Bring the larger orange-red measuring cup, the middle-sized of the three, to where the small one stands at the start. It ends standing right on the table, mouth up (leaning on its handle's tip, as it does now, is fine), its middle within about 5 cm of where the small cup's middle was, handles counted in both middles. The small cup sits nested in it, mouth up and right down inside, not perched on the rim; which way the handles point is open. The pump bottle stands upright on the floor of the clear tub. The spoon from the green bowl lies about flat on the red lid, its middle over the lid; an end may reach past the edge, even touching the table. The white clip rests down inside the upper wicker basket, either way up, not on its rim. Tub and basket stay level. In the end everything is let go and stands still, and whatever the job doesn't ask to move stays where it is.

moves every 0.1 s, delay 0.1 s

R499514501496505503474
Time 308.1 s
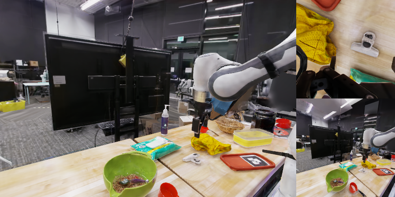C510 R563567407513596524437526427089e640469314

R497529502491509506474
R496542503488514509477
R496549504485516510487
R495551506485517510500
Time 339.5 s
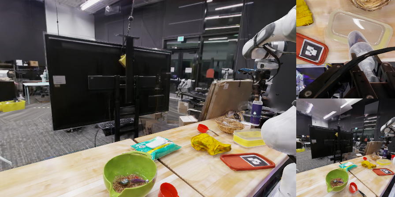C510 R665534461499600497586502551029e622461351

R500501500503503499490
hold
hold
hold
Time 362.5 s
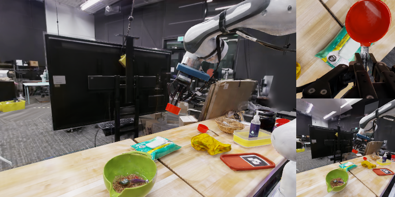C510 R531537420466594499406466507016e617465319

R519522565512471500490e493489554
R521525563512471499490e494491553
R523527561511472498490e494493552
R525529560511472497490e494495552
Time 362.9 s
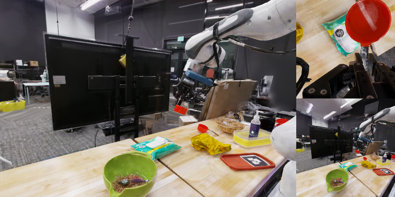C510 R540542439467594501408468480016e616462332

R526531558511473496490e495497551
R527533555510473496490e495499550
R528535552510473496490e496501548
R528536549509474495490e496503546
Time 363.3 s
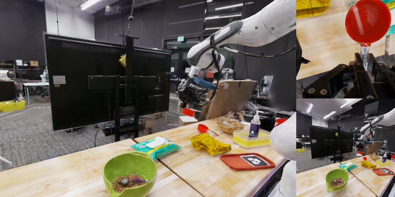C510 R552549456470595503414474456016e615461344

R529536546509475495490e496504544
R529536543509475494490e496505542
R528536540508476494490e496506540
R527536537507477494490e497507538
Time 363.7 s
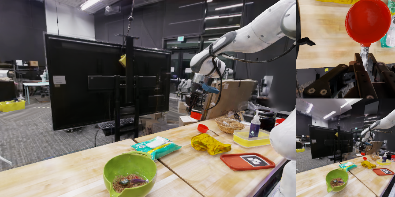C510 R566557469474596505424483437016e615461355

R526535534506478494490e497508536
R524534531506479494490e497508534
R522533528506479494490e497508532
R520531525505480494490e497508529
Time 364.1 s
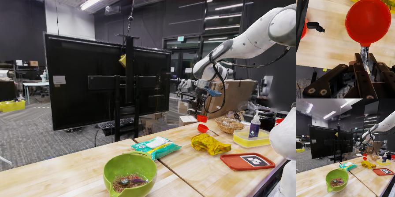C510 R576564477478597505434489425016e615462363

R517529522504482495490e497508527
R514527520504483495490e497508524
R511525517504485496490e497507522
R508523515503486496490e497507519
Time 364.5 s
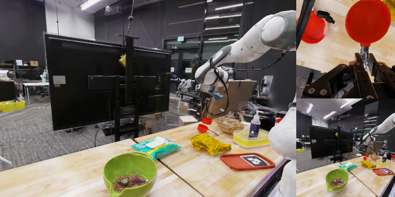C510 R587571484483598506446496416016e615464369

R504520512503488497490e497506516
R500517510503489497490e497505514
R496515508502491498490e497504511
R492512505502493498490e497503509
